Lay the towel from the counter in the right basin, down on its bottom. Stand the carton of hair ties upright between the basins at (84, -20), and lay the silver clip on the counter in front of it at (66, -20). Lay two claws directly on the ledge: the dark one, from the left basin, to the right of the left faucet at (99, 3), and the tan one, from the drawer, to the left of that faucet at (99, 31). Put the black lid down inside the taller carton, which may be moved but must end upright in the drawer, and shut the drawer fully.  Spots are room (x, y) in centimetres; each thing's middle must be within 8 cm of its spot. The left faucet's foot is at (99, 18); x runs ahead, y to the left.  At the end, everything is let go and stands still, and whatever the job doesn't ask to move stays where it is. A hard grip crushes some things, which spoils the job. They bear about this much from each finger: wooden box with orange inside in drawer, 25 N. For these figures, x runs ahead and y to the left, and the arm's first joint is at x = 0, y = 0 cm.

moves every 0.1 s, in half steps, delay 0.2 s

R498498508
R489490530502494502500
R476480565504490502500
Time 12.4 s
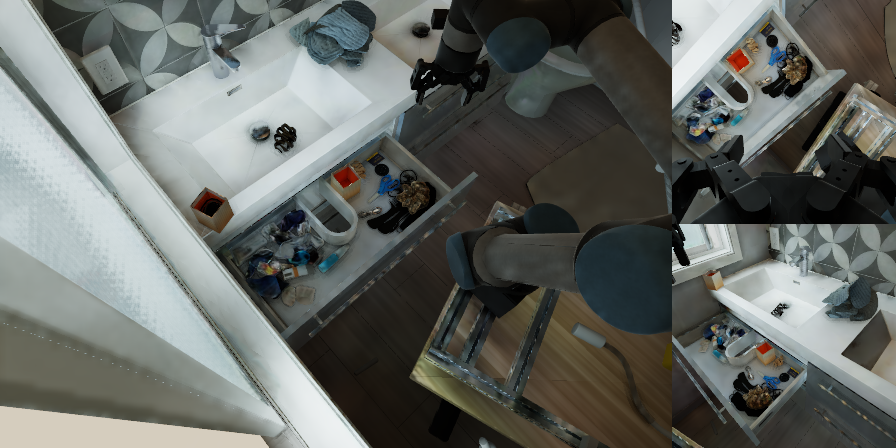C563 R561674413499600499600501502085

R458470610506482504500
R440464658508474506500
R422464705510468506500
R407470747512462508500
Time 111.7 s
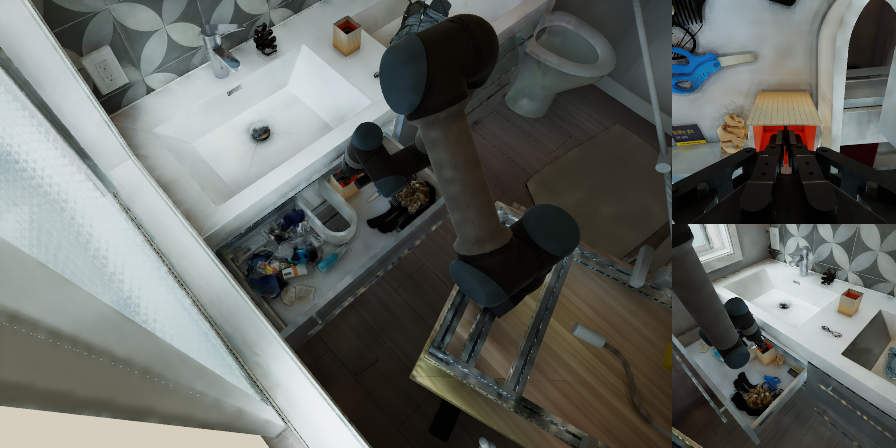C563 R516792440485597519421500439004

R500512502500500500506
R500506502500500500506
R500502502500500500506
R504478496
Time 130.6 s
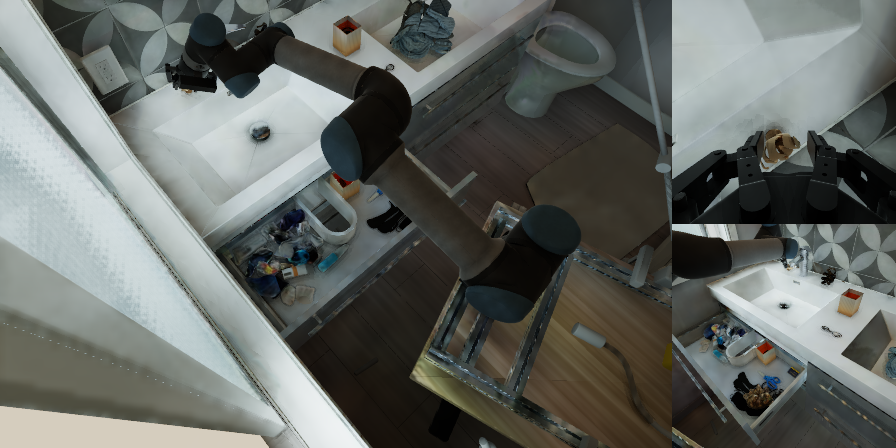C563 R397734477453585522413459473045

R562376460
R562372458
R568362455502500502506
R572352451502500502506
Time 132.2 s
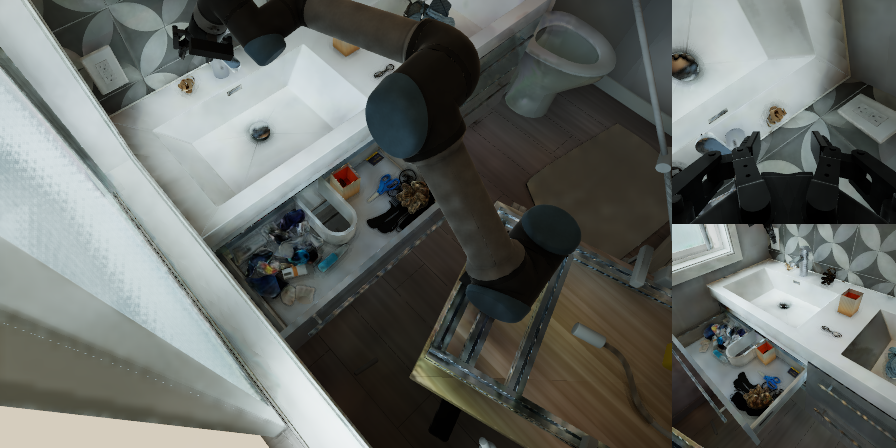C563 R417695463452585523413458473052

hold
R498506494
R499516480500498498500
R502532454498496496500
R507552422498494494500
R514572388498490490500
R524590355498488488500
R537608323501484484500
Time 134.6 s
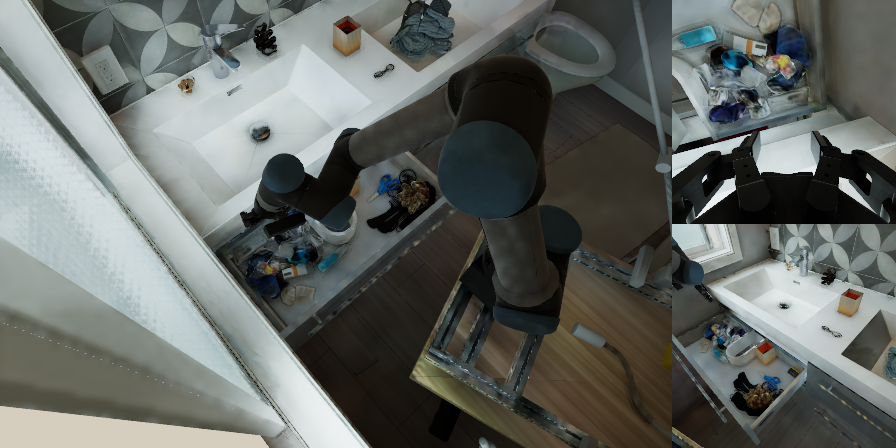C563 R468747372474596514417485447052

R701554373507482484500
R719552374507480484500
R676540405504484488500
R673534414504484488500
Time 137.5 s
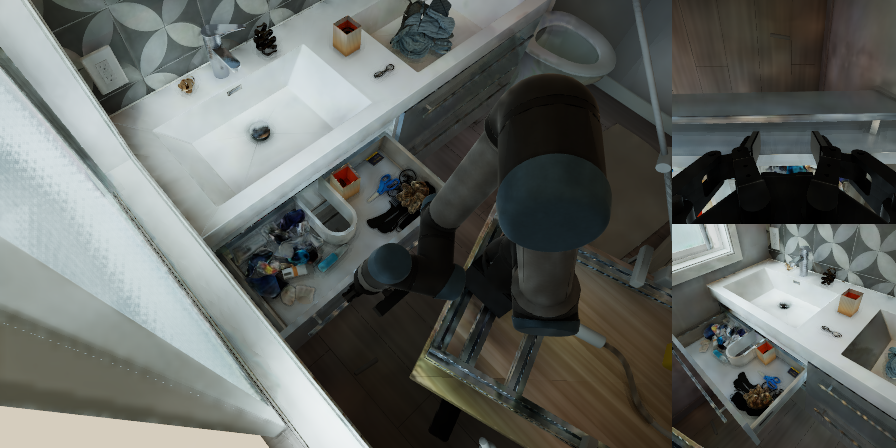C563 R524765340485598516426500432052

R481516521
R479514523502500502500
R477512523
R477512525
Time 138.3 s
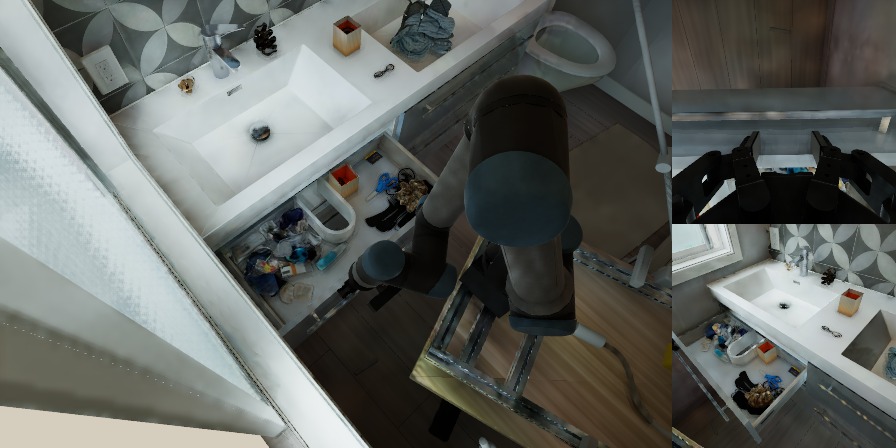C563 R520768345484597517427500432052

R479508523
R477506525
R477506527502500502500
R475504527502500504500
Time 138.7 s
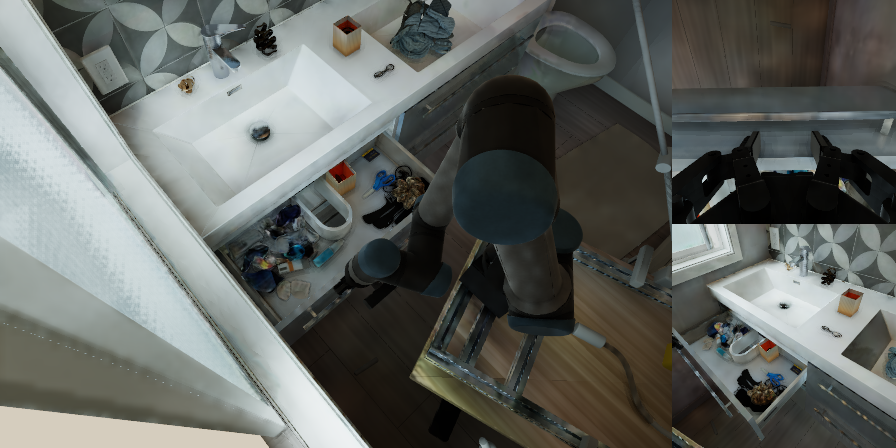C563 R518769347483597518427500432052

R475504529
R475504529504500504500
R475502529
R475502529
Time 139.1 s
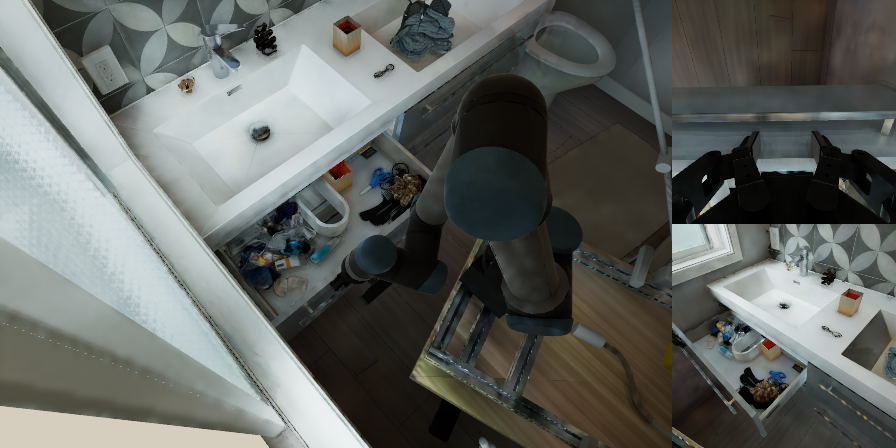C563 R516769350482597519427500432052

R475502529
R473502529504502502500
R473504529
R477504525
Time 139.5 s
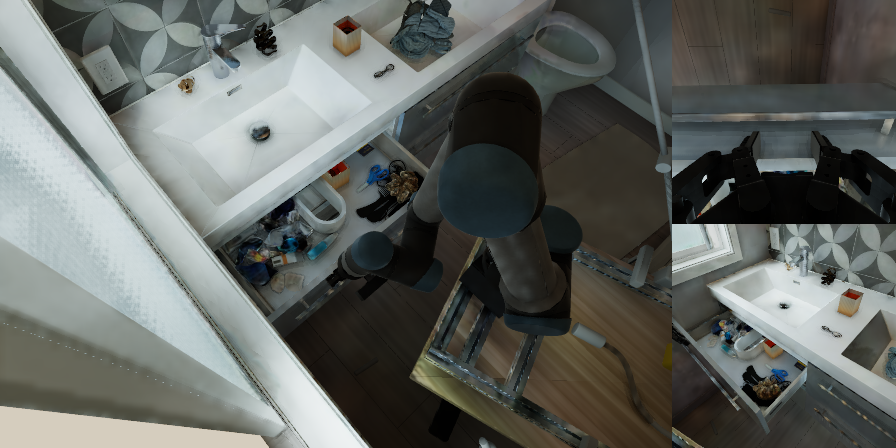C563 R513769353481596520427500432052

R477504525504500502500
R477502525
R477502525
R475502527502500502500
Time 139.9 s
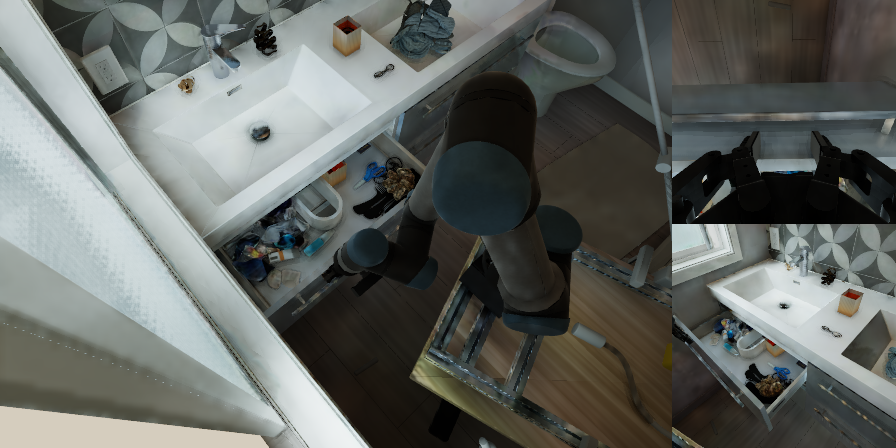C563 R510769356480596522427500432052

R475502529502500502500
R475502529504500504500
R475502529
R475502529
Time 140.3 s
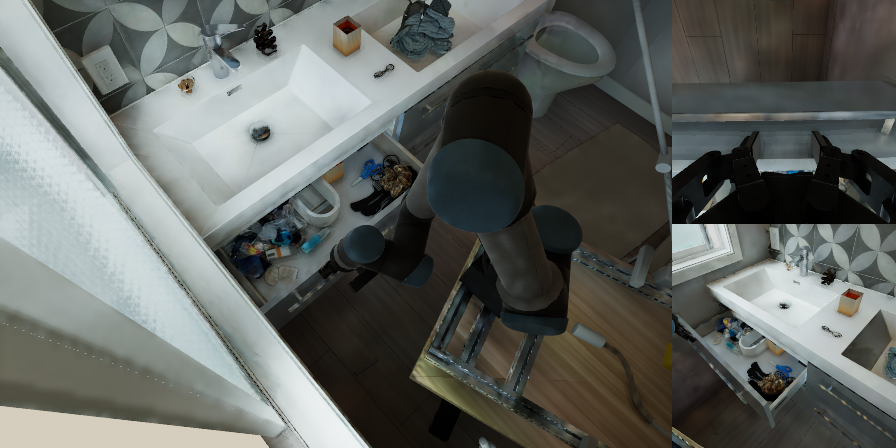C563 R508769358479595522427500432052

R473502529
R473502529504502502500
R473502531
R477502525
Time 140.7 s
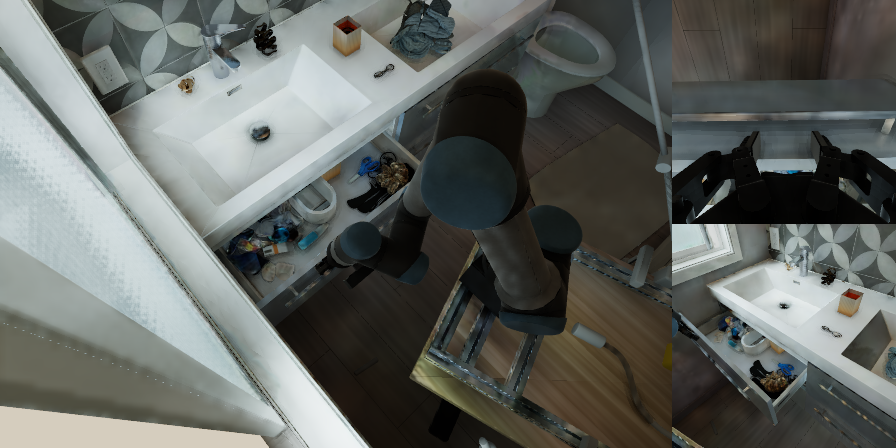C563 R505769361478595524427500432052

R477502525502500502500
R477504525502500502500
R477504527
R475504529504500504500
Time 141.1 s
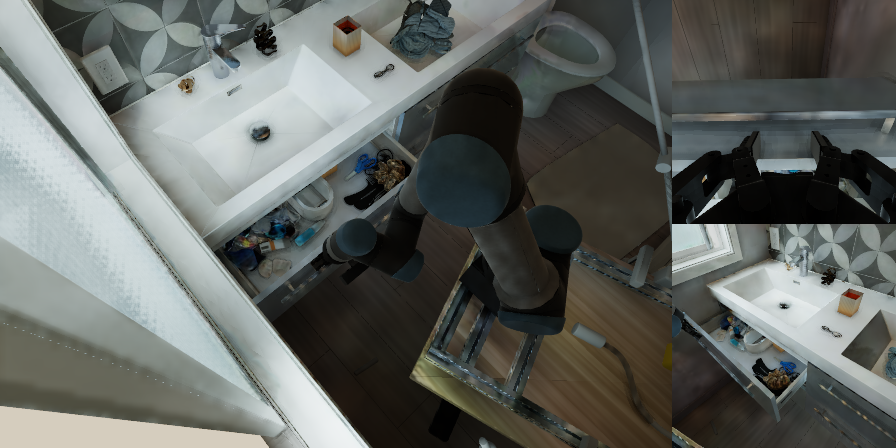C563 R503769364478594525426500432052

R475504529
R475504529
R475502529
R475502529504500502500
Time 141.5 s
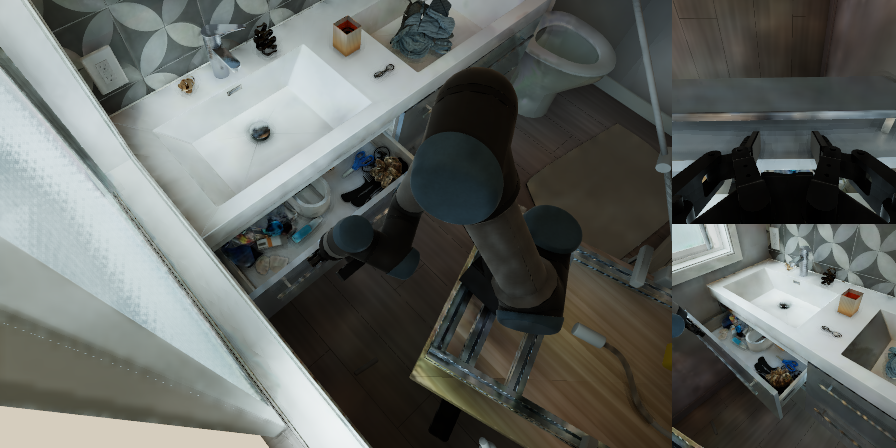C563 R500769367476594526427500432052

R475502529
R475504529
R475504529504500502500
R479504525
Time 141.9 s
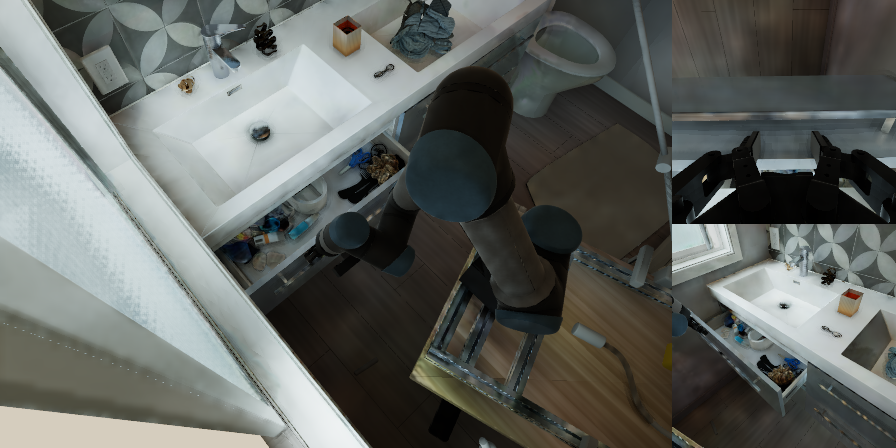C563 R498769369475593527427500432052

R479504525
R479504525502500502500
R477502527
R477502529502500504500
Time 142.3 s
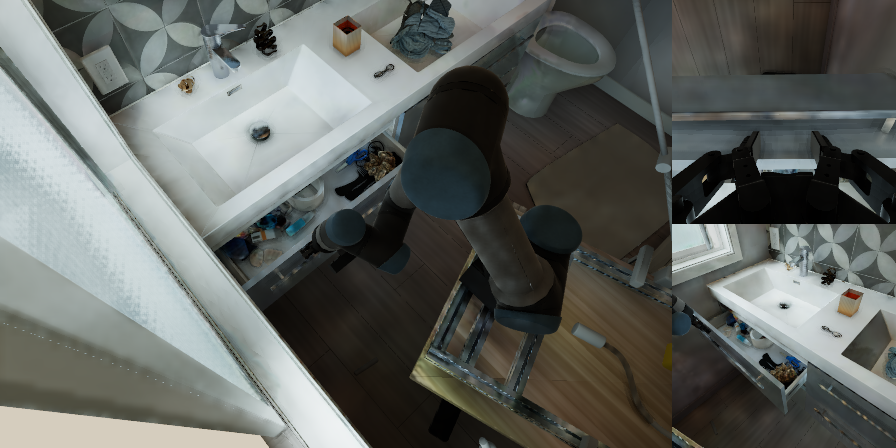C563 R495769372474593528427500432052

R475502529
R475504529504502504500
R475504529
R475504529
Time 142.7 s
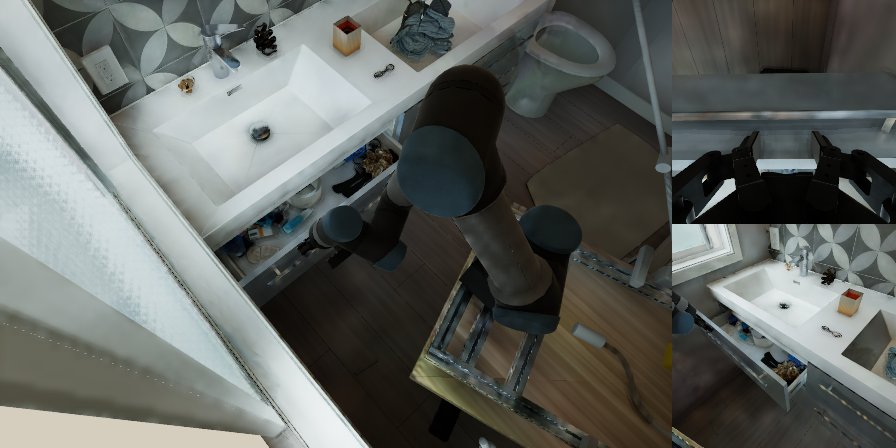C563 R492769375473592529427500432052

R475502529504500502500
R475502529
R475502529
R477502525502500502500
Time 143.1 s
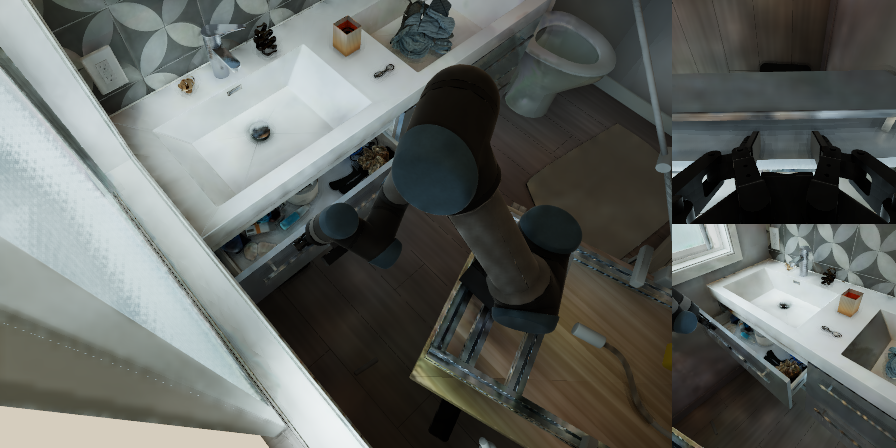C563 R490769378472591530427500432052

R477504527
R477504527502500502500
R477504527
R477504527504500502500
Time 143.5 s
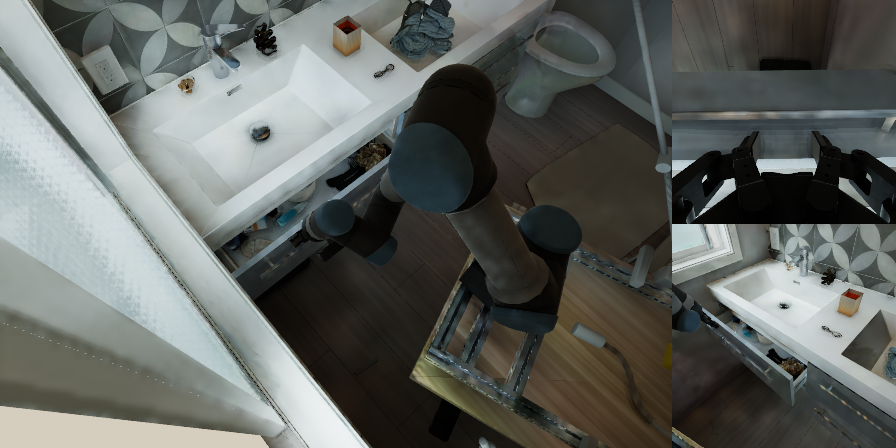C563 R487769381472591531427500432052

R477504529
R475504529504500502500
R475504529
R475504529502500504500
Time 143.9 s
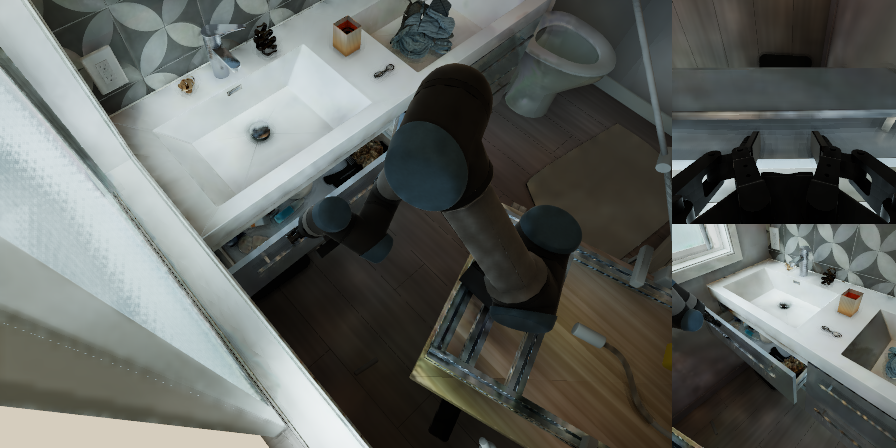C563 R484769384471590532427500432052

R475504529
R475504529502500504500
R475504529
R479504525
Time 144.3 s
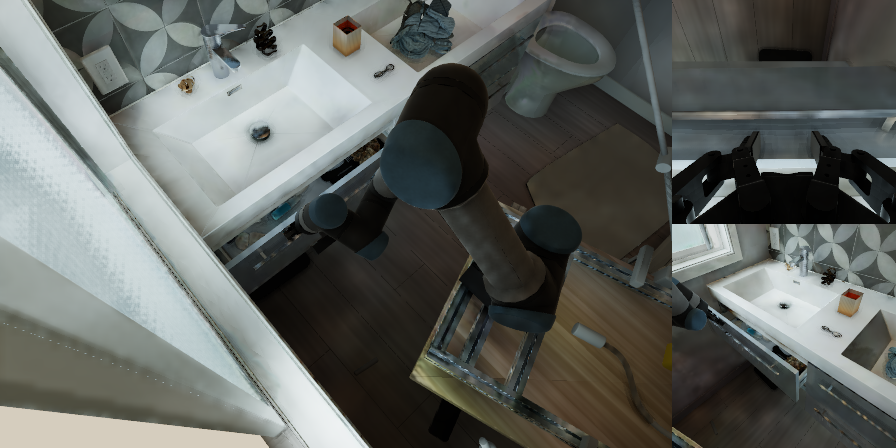C563 R482769386470590533427500432052

R479504525
R479504525502502500500
R477504527
R477504529
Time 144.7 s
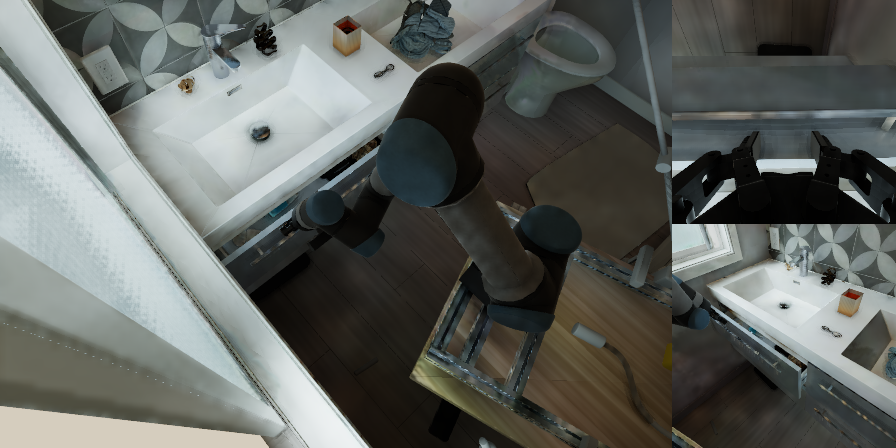C563 R479769389469589533427500432052

R477504529
R477504529502500500500
R477504529
R475504529
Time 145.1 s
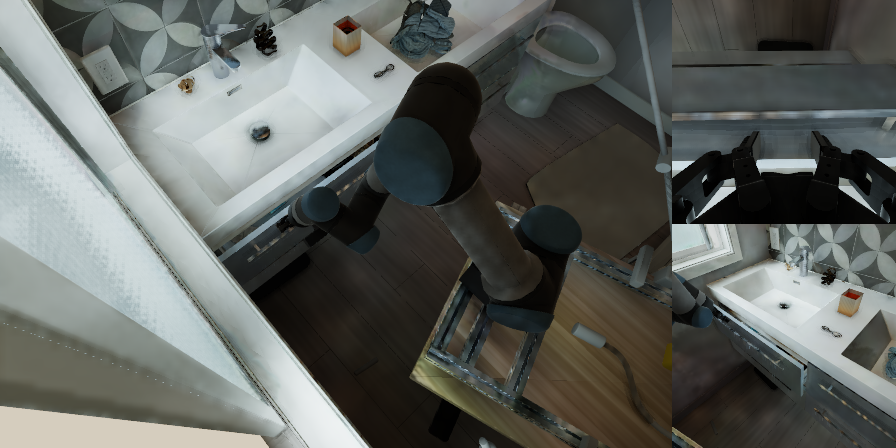C563 R477769392469589534426500432052

R477504529
R477504527
R479504525
R481504523
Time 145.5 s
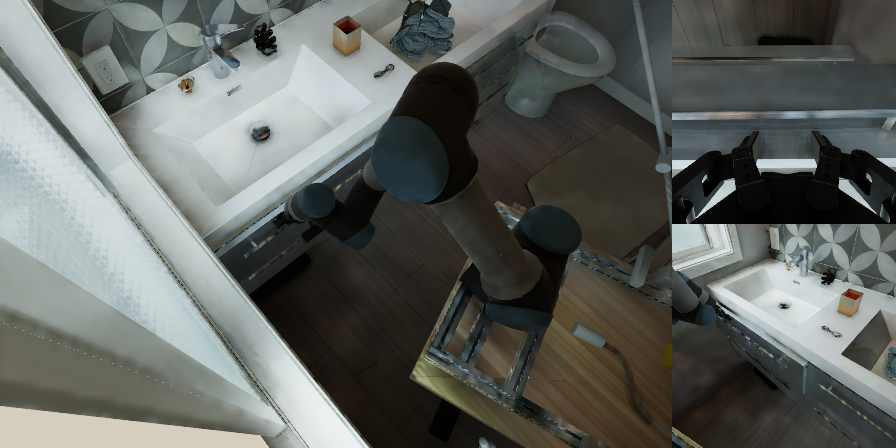C563 R474769395469588535427500432052

R485504519
R485504517
R487504518
R487504516
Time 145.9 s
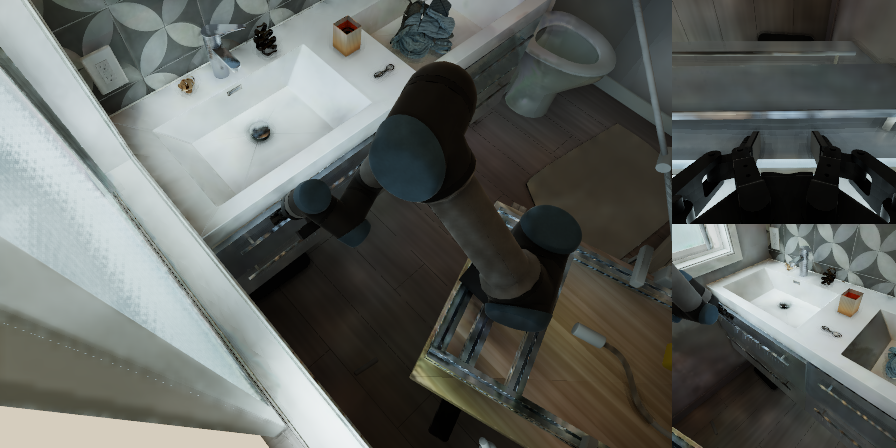C563 R472769397469588535427501432052

R487504516
R489504516
R489504516
R489504514
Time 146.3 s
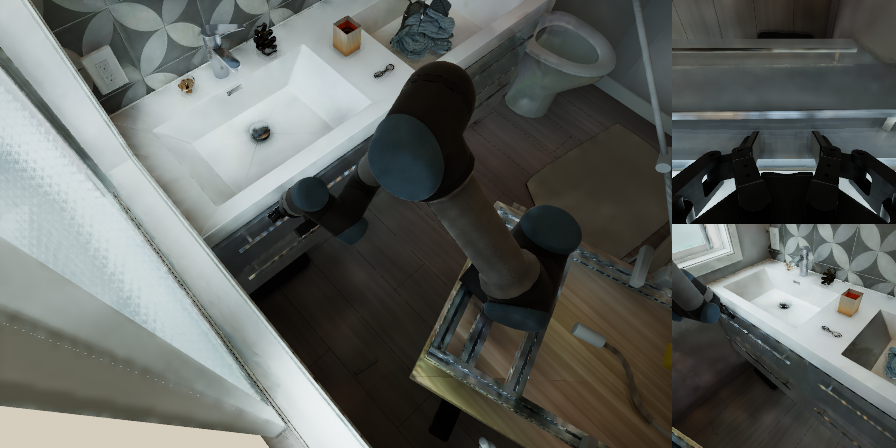C563 R471769399469588535427501432052

R491504514
R492504512
R492504512
R492504512
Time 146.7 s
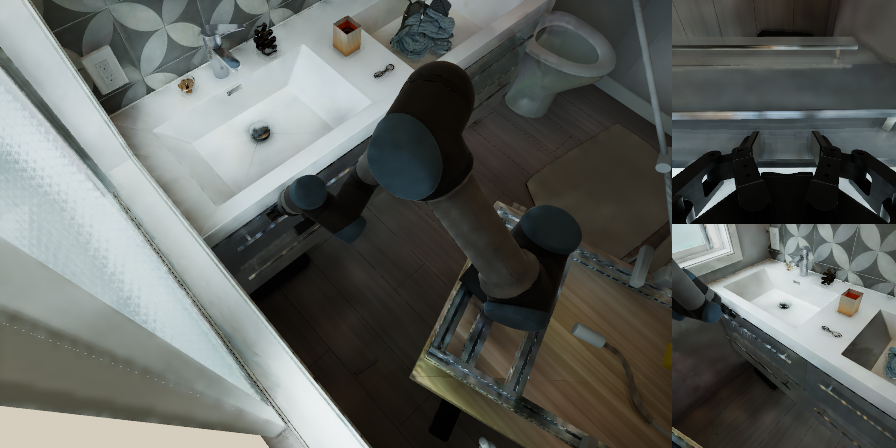C563 R470769399469588535427501432052

R492504512
R494504512
R500500500
hold
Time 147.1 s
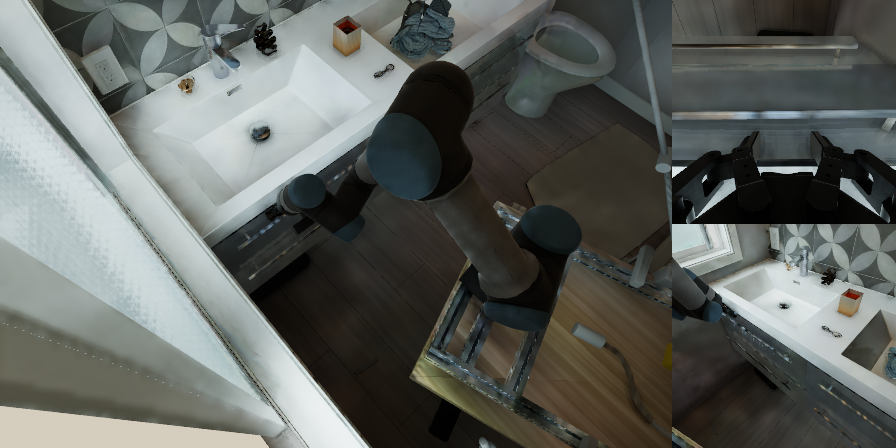C563 R469769400469589534427501432052

R502498498
R502498500
R500500500
R508476490
R519454481
R533418463
R548388450
R550386448
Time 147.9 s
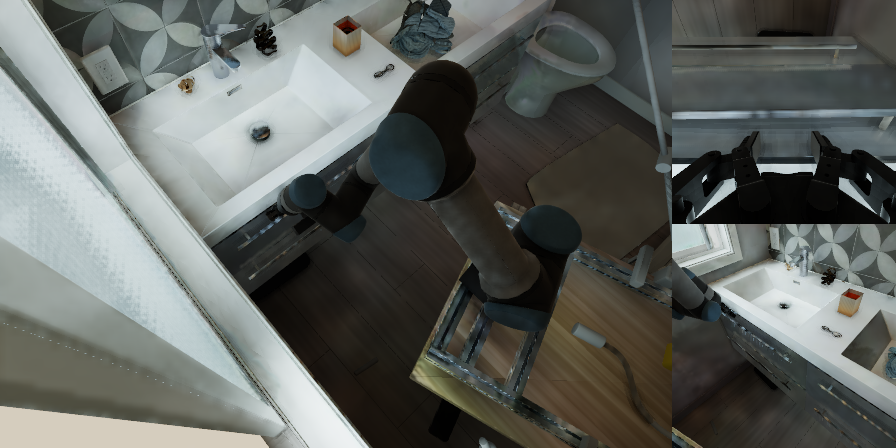C563 R471766398469588535426500432052

R548392450
R535422463
R525450475
R515474487
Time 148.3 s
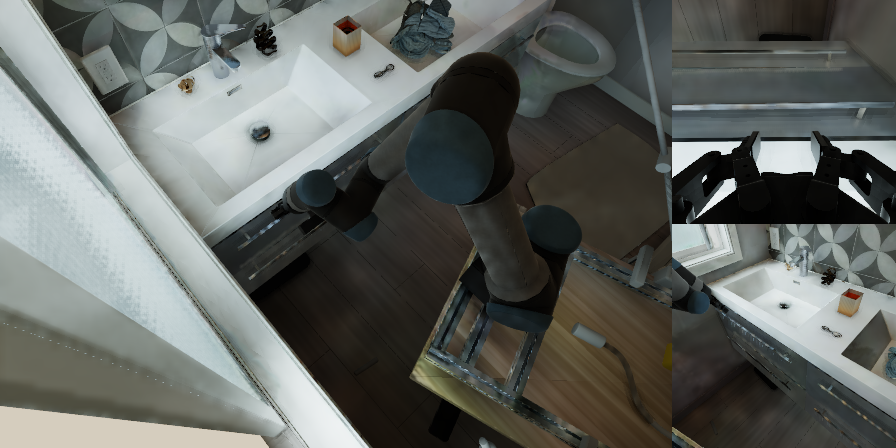C563 R475754393468588535426500432052

R508488492
R504496496
hold
hold
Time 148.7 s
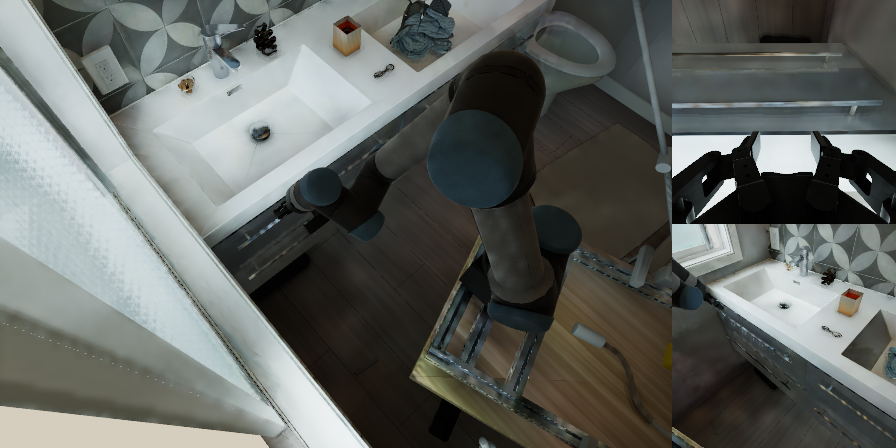C563 R478749391468588535426500432052

hold
hold
hold
hold
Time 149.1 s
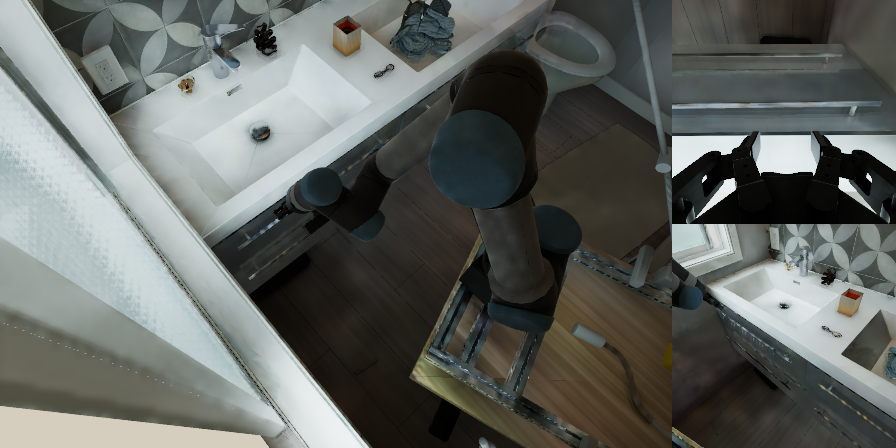C563 R478749391469588535426501432052

hold
hold
hold
hold
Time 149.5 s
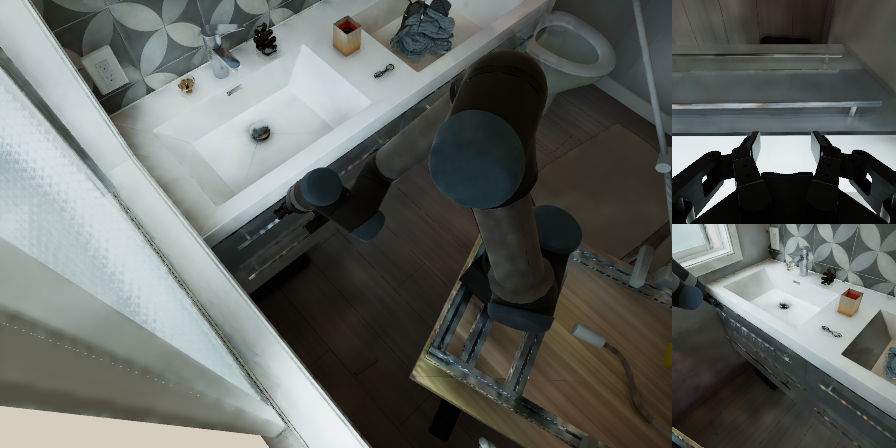C563 R478749391469588535426501432052

hold
hold
hold
hold
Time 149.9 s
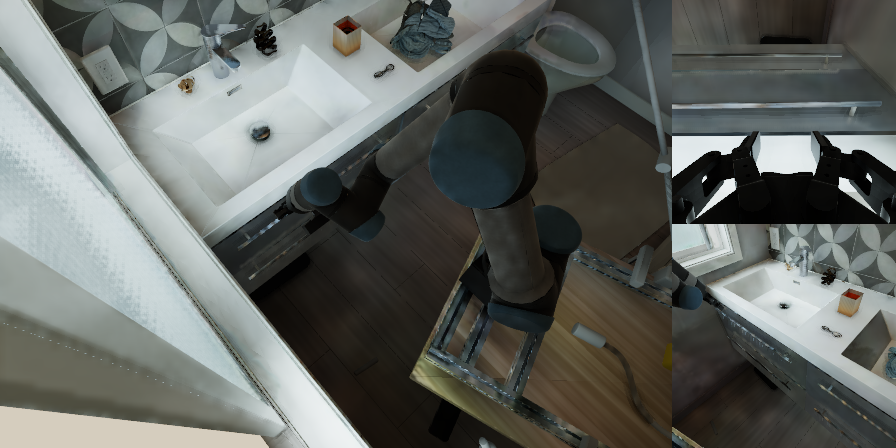C563 R478749391469588535426501432052

hold
hold
hold
hold
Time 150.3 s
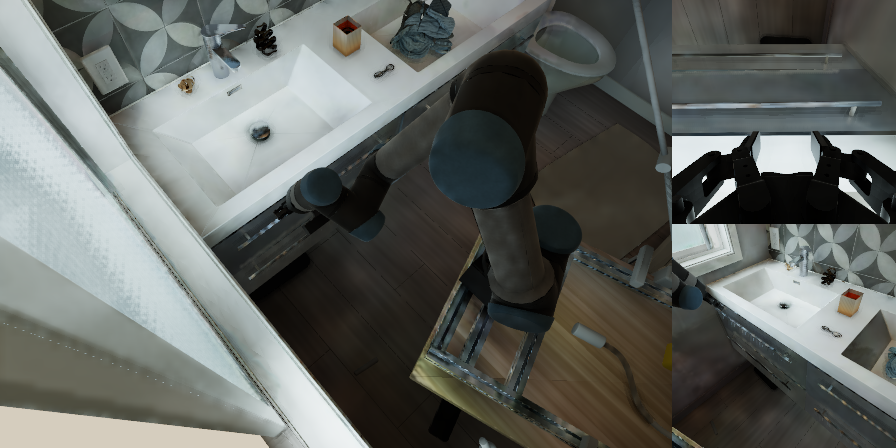C563 R478749391469588535426501432052

done
